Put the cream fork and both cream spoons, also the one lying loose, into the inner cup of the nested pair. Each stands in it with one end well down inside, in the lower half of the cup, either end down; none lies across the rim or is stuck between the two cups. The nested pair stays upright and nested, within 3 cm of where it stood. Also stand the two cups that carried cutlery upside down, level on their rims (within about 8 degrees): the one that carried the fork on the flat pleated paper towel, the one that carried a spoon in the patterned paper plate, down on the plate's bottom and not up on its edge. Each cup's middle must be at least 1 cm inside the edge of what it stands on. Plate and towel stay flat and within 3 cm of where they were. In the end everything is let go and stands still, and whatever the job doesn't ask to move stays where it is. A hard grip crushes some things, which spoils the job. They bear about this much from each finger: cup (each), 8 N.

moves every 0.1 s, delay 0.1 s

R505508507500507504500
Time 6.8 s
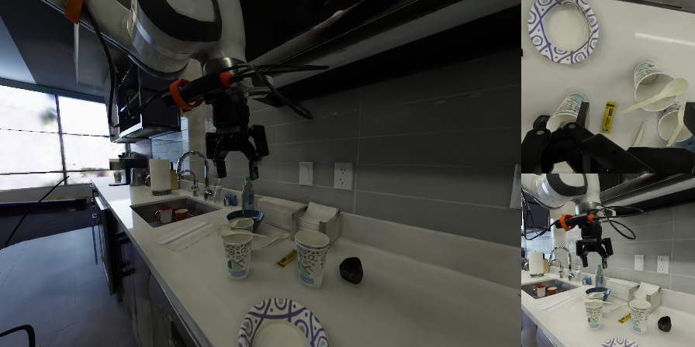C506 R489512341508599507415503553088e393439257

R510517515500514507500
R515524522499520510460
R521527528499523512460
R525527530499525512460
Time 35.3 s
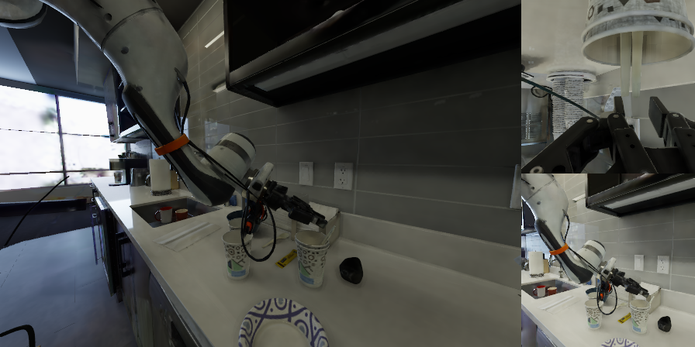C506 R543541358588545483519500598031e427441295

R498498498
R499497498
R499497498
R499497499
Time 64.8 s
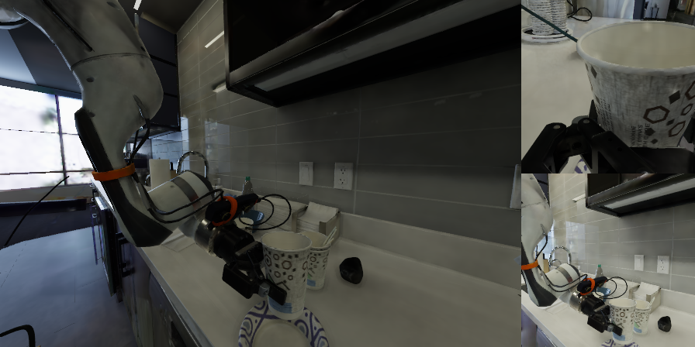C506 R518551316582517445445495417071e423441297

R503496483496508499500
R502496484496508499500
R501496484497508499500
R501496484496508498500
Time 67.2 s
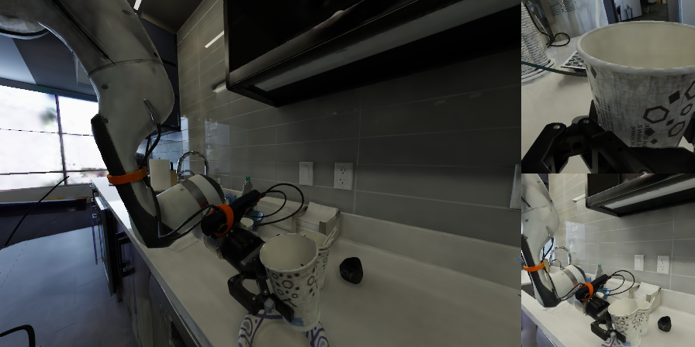C506 R520550309575512435436532431071e427442300

R498500499543507462500
R498500499544507461500
R498500499548508457500
R498500499555509451500
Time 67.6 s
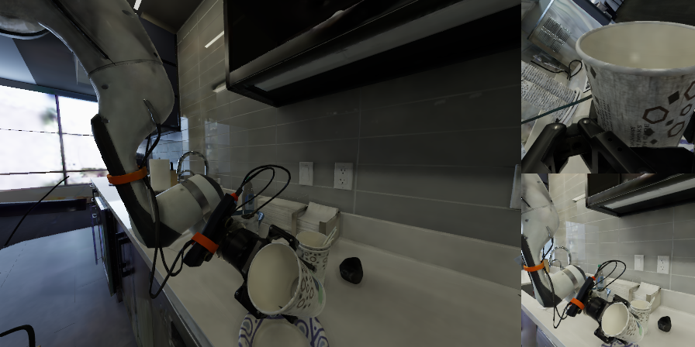C506 R520550309575512435456582464071e427442300

R498500499556509450500
R498500498543507462500
R498500498544507461500
R498500498548508458500
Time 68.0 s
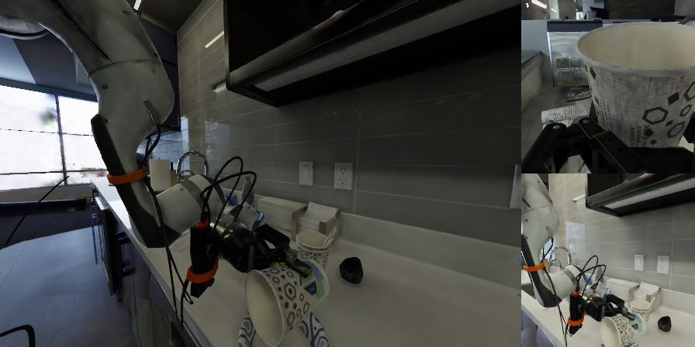C506 R520549309575512435495599513071e427442300

R498500498554509452500
R498500499555509451500
R498500499542507463500
R498501499543507462500
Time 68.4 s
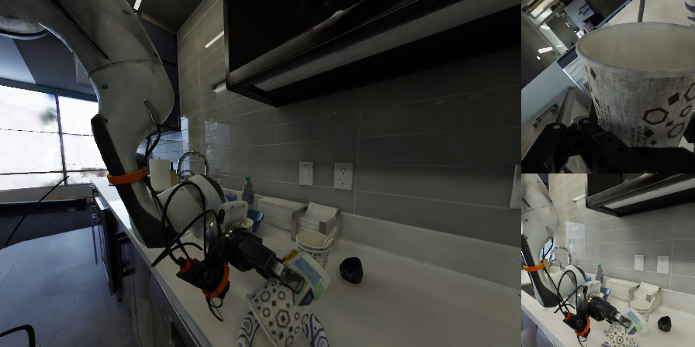C506 R520549309575512435537573557071e427442300

R498501499547507458500
R498501499554509452500
R500510499540506464500
R501517499524504478500
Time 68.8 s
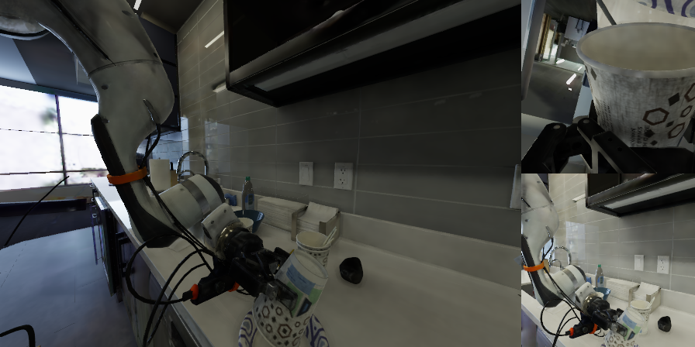C506 R520549309575513435562522575071e427443300

R502522499512501489500
R503519500506500495500
R503518501503500497500
R504516502502499498500
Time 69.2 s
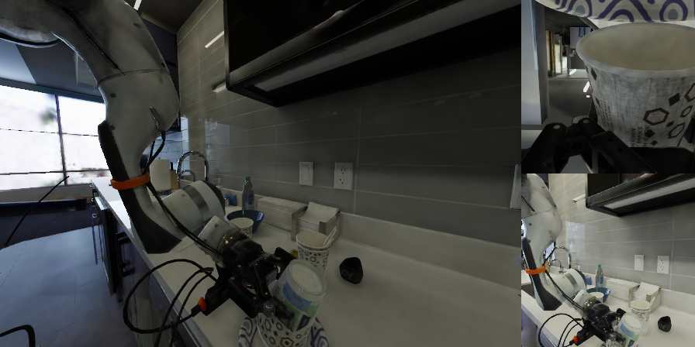C506 R520553308574513434566503575071e429444303

R503515502
R503515502
R503514502
R503514502
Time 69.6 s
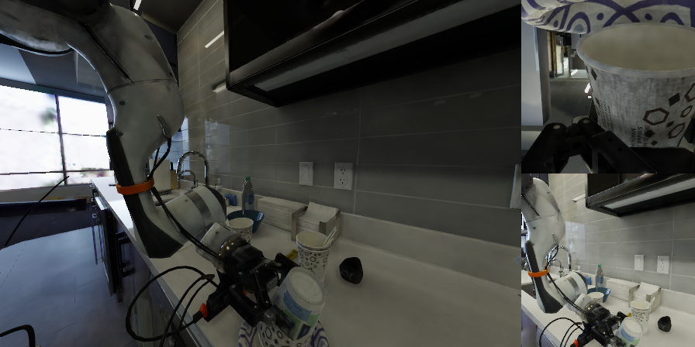C506 R520557308574513434567502575071e431446305

R503513502
R503510502
R503507502
R503505501
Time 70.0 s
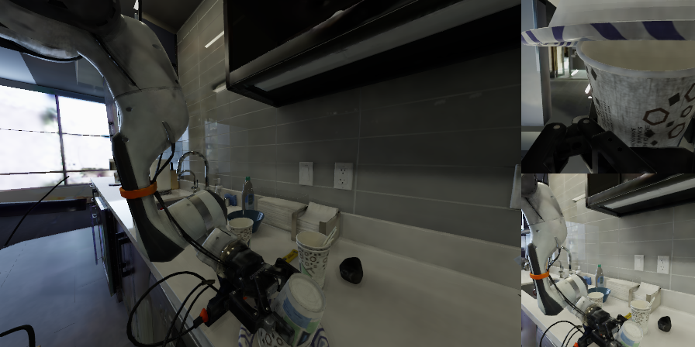C506 R520559309574513434567502574071e433447307

R503503501
R503503501
R502502501
R501502501
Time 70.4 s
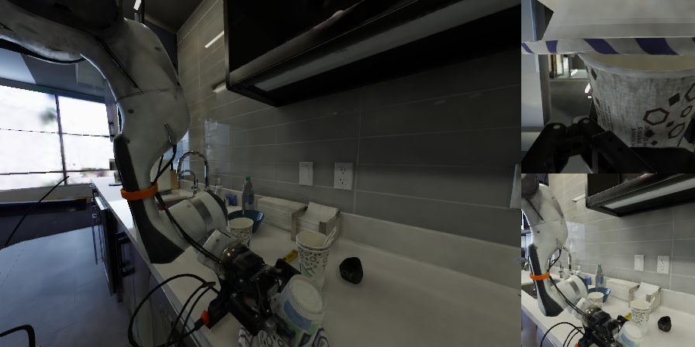C506 R521560309574512434566501575071e433448307

hold
hold
hold
hold
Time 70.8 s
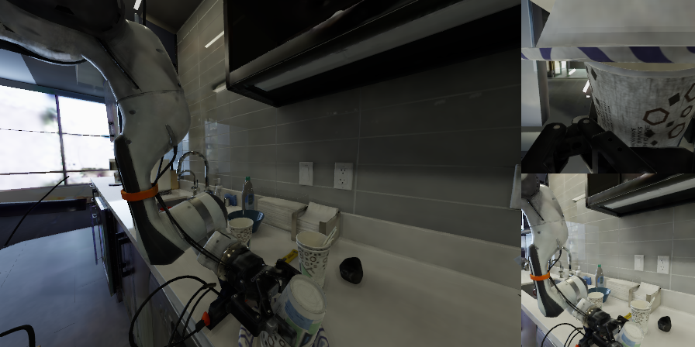C506 R521560309575512435566500576071e434448308

R499501499500500501517
R499501499500500501517
R499501499500500501514
R499500500501500501505
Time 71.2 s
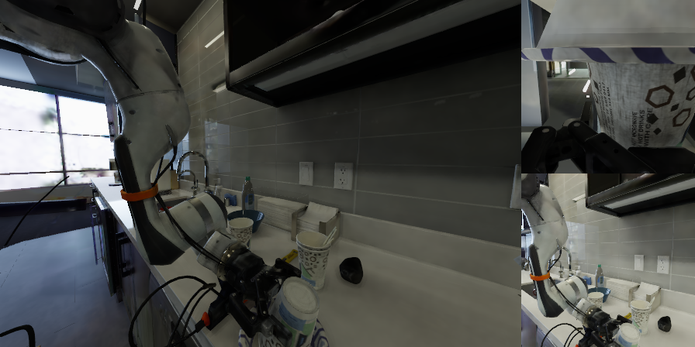C506 R521560309575512435566501576083e434448308

R500500500
hold
hold
R500498499
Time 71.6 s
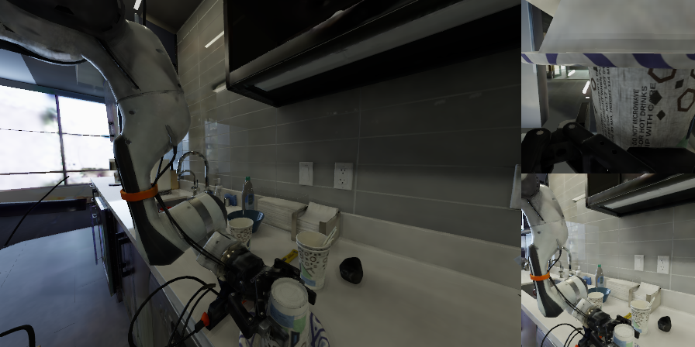C506 R521561309575513435565501576089e433448308

R500498499
R500498499
R500498499
R489495508
R478492518
R468489527
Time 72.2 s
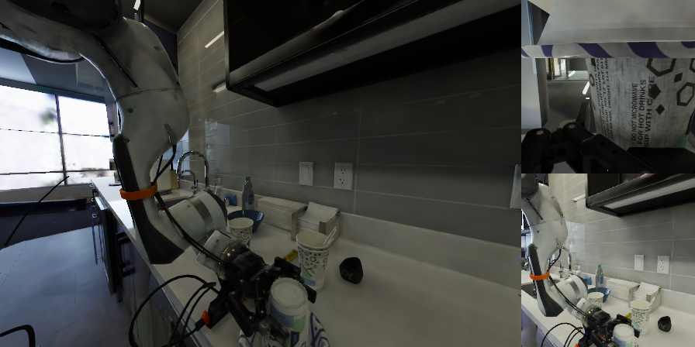C506 R521560310575513435565500576089e433447307

R460485532
R457481532
R457479530499502500500
R460475527505503503500
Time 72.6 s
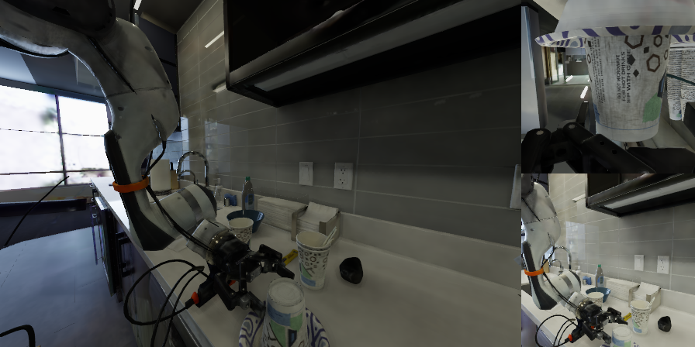C506 R511558319576516437564498577089e428445307

R463472524511504506500
R467467520516505508500
R470467518521505511500
R471469516523505512500
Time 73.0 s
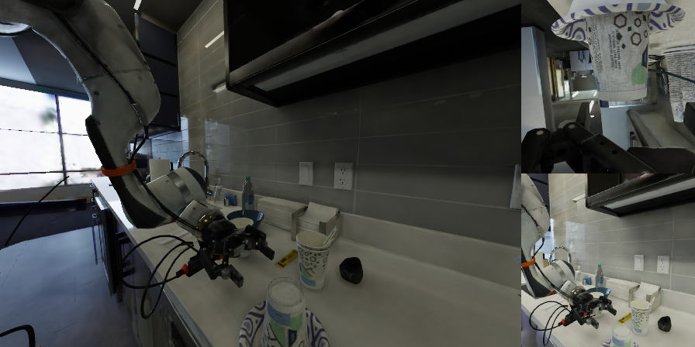C506 R502551327573526437566492574089e420441301

R470470515524505513500
R470473515524506513500
R471475515524506514500
R473479515523507514500
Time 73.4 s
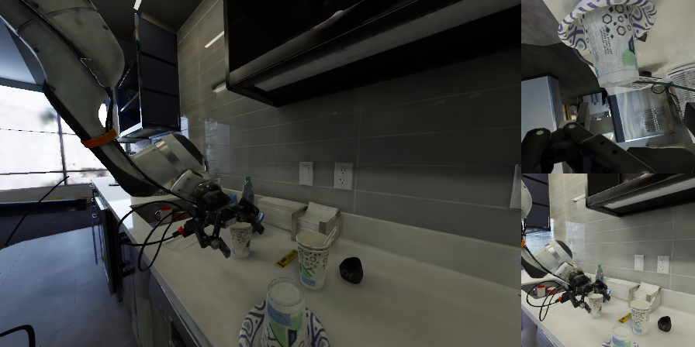C506 R496542333566549443571482567089e409436286

R474482515523507515500
R475485517523508515500
R477487519522508516500
R478489522522508517500
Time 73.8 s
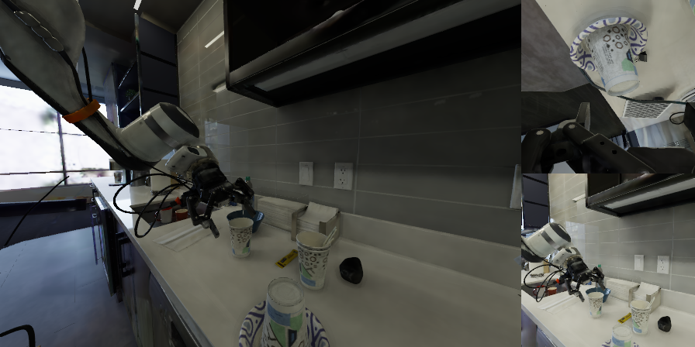C506 R490536337555570454579476557089e402436274

R479491524522508518500
R480494526521508518500
R481495527521508518500
R482498528520508519500
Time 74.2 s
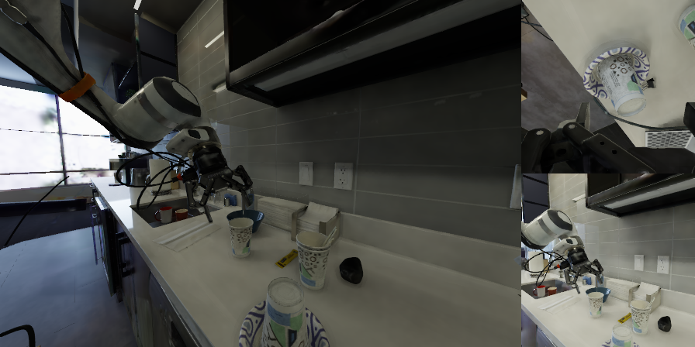C506 R485532342540586468586476544089e399436267

R483500528520508520500
R484502529520508520500
R485503530520508520500
R485503530519508521500
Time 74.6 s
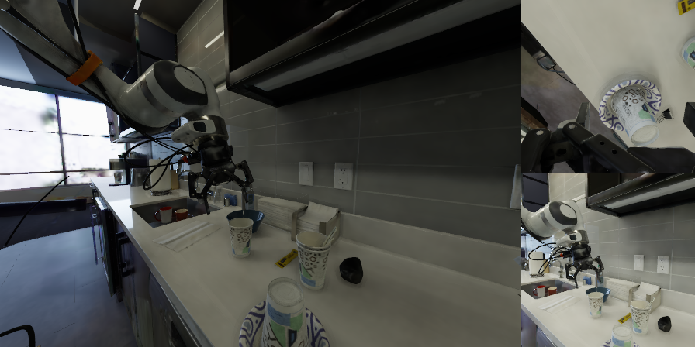C506 R482531349523596485593483532089e399437264

R484503531519508522500
R485504531519508522500
R486505532519508521500
R488509533519507520500
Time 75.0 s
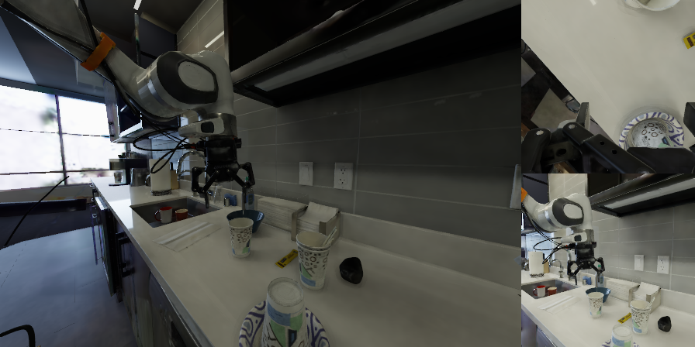C506 R479531354506600502597493523089e401437262

R489513533520506520500
R490519533521505518500
R492524532522505516500
R493529530523505513500
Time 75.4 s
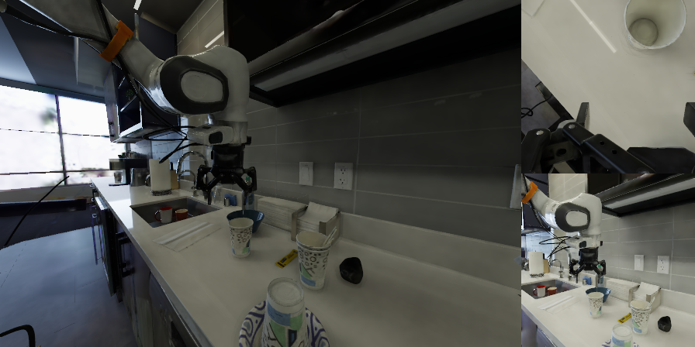C506 R478532362489596527599507515089e405437262

R494533528524504511500
R496537526525504508500
R499539524526504506500
R501542522525503503500
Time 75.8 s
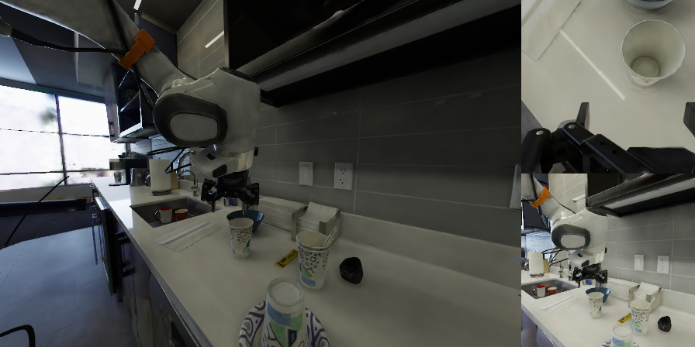C506 R478540369483584552598512513089e409437262

R503543521525503500500
R506544520524503498500
R508545520524503497500
R508533517516502497500
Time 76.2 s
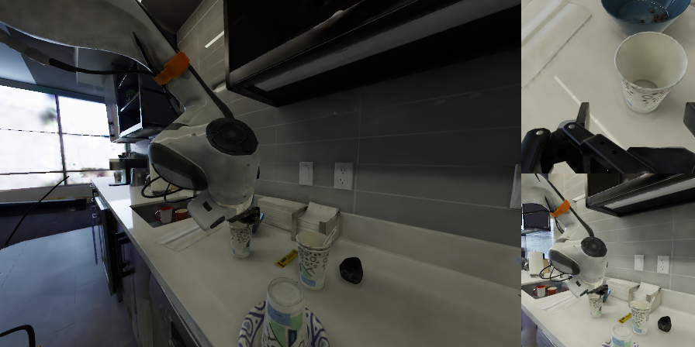C506 R479551373485565574599510512089e417437267

R509529519516501497500
R509523521516501497500
R510521523517501498500
R511517519512501498500
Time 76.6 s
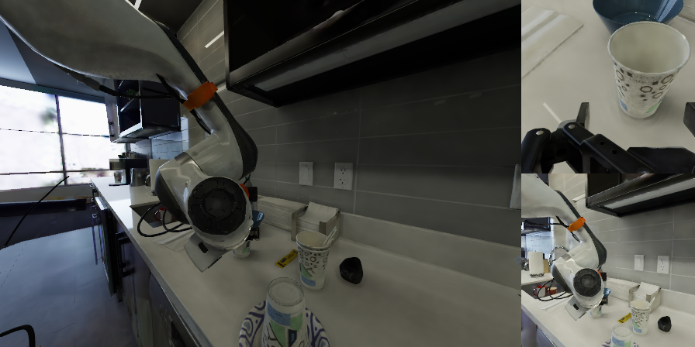C506 R480560374489552585599505510089e421437278

R511516519510500498500
R512513519510500498500
R511511518510500498500
R512511515510501498500
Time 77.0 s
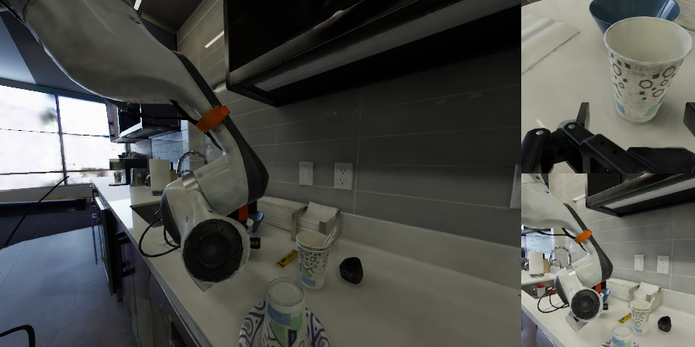C506 R481565376490544589600503509089e424439290

R511511514509501499500
R511510514509501499500
R511510514509501499500
R510508514508500499500
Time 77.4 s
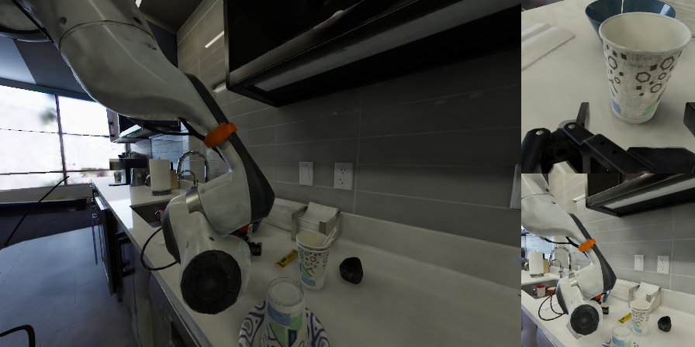C506 R482568377492538592600501508089e426441298

R508506513506500499500
R507503513504499499500
R506501514504499500500
R505498514504500500500
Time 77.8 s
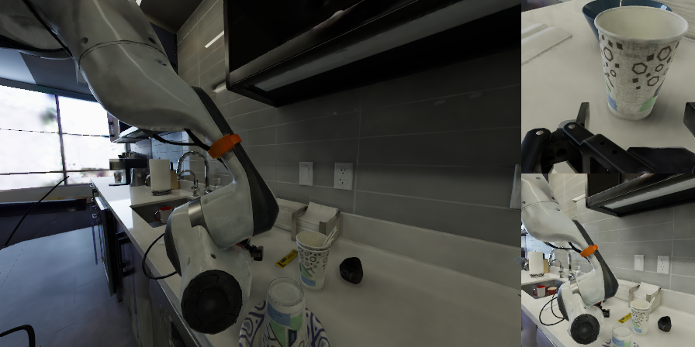C506 R483570377493535593600500508089e427444303

R505498513504500500500
R504500510
R502502506
R501502503
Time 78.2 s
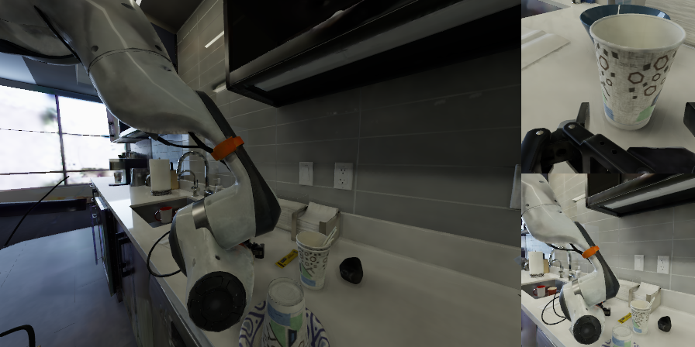C506 R484569380493533594600500508089e428445305

hold
hold
R500498499
R500497499
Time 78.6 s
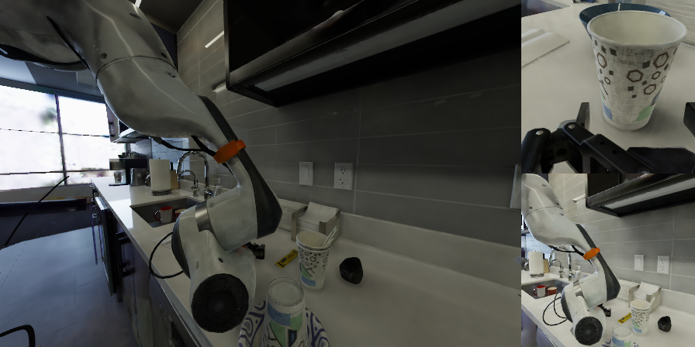C506 R484570381492532594600500508089e428446307

R500497499
R499497500
R499497500
R499497500
R499497500
R499498500
R499498500
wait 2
R498501499
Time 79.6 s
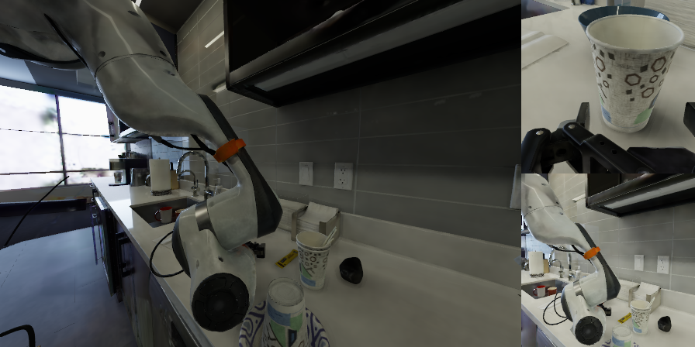C506 R484570381493532595600500508089e428445306

R498501498
R498502498
R499501499
R499501499
hold
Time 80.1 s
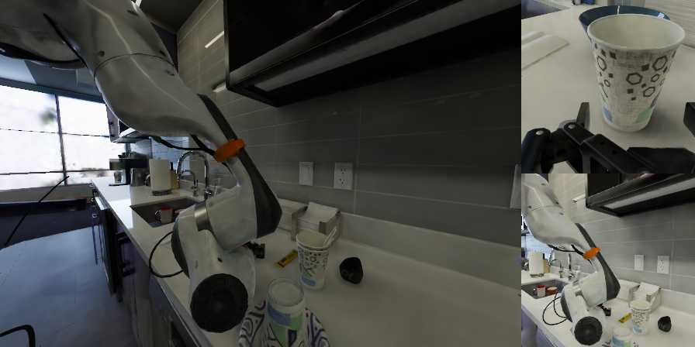C506 R484570381493532595600500508089e428445306

hold
R499507511
R499514522
R499517532
R501521537
R503520533
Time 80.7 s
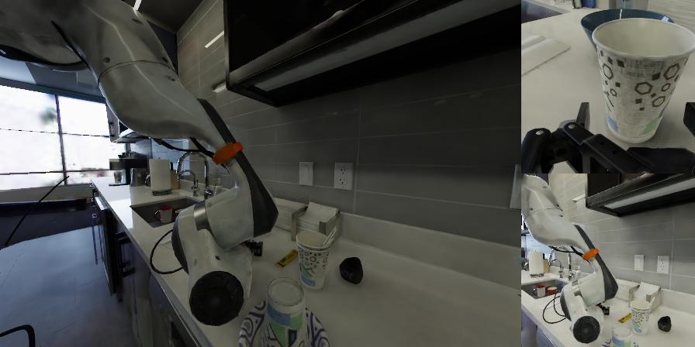C506 R482570385493530595600500508089e428446308

R504518527
R505515521
R506512517
R506511513
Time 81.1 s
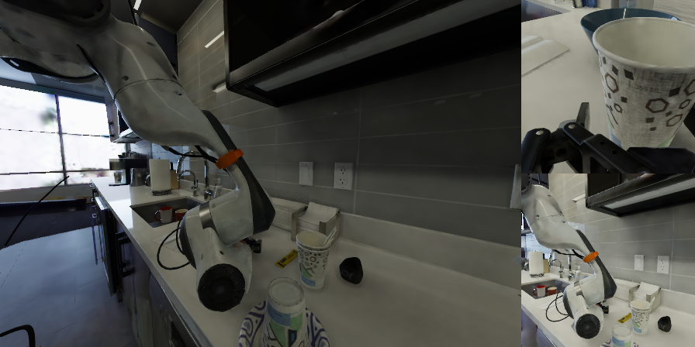C506 R481572392492530595600500509089e428448313

R505510510
R505510508
R504510507
R504510506497501501483
